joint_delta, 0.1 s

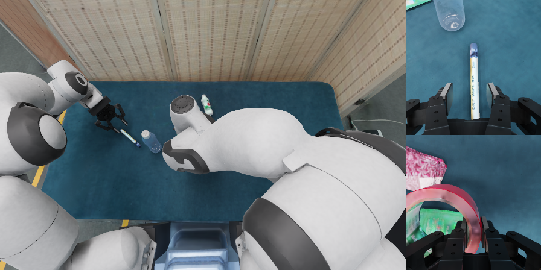R joints 15 8 18 -144 -4 149 84, 382 2 92, -4 -1 -100, -100 5 4, 15. L joints 19 32 -2 -107 -17 107 114, 497 333 76, -39 -43 -82, -74 67 0, 40. Camera 104 -49 903, 37 0 -93, -4 -100 -2

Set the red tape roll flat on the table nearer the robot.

R517361535313592578458486
